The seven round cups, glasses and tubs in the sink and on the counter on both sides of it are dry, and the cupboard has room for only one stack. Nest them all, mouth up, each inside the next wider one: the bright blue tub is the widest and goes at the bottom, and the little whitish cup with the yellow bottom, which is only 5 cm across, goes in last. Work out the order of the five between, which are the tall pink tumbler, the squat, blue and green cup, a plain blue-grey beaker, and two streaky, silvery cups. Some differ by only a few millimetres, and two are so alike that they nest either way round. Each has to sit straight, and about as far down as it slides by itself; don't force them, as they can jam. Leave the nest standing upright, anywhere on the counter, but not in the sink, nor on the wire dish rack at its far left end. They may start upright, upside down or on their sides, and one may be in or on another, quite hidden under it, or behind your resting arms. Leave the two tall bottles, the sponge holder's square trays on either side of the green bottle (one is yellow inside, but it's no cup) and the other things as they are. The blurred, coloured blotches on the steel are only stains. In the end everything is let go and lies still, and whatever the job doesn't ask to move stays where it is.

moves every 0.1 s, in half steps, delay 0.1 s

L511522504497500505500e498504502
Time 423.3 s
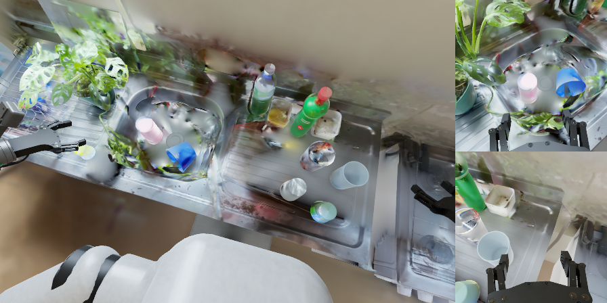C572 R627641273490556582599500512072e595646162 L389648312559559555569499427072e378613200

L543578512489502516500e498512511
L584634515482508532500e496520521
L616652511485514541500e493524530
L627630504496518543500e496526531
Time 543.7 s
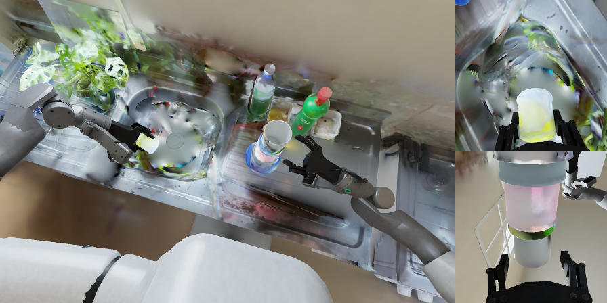C572 R540639296414481547452500412072e622614199 L440671311556583497437540434046e374590241

L756414435466512396490e513614559
L710376448463500393490e517622535
L648358474460488398490e520626506
L592346503456476396490e521628480
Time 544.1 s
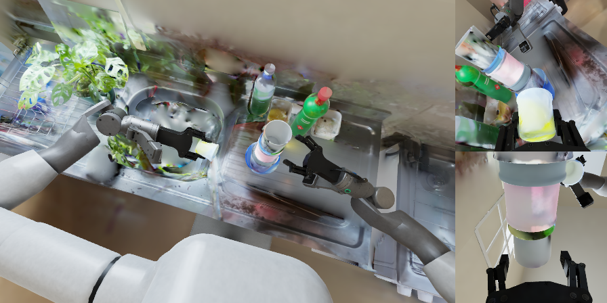C572 R540639296414481547452500412072e622614199 L487651301596523481471560425046e376610252

L531370527459472412490e522612463
L490402543465472431490e520584457
L473434542474476448490e517562462
L477466527484486470490e512536475
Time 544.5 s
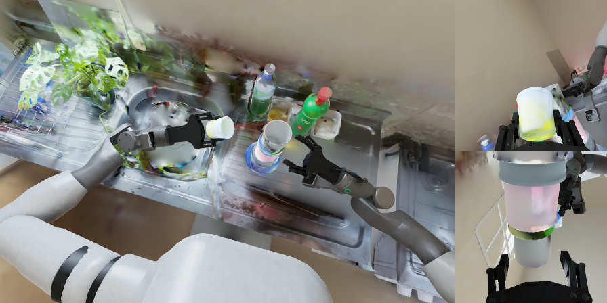C572 R540639296414481547452500412072e622614199 L493626306593463502518541410046e380630246

L488488512494494489490e504514489
L497498505
hold
hold
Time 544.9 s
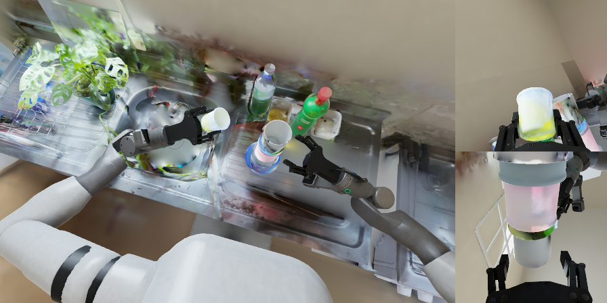C572 R540639296414481547452500412072e623613199 L491623309589455507525535410046e381634244

hold
R505492503494502503500e501492494
R514470512478510510500e506474478
R523448514459516520500e509452460
R523436506450516526500e506444444
R512440490448512528500e500448437
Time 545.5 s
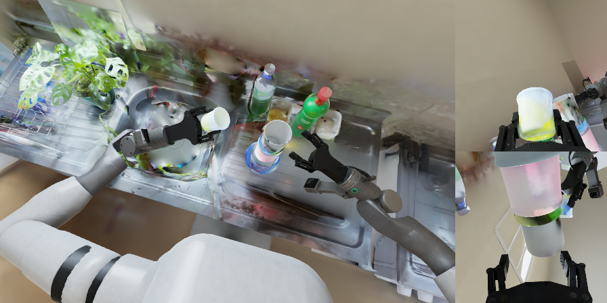C572 R543633299421483559446475420072e623608194 L491623309589455508525534410046e381634244

R502450479456506525500e497460442
R494468479471502518500e496474460
R496484491489502506500e497488482
R497494496
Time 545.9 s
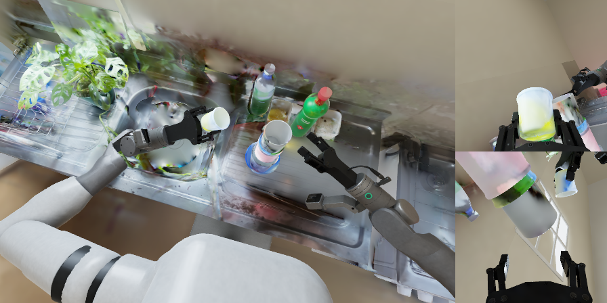C572 R544626296426489566448446433072e623601184 L491623309589455508525534410046e381634244

hold
hold
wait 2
R497498507498500500500e501502506
R493494530493500503500e504504524
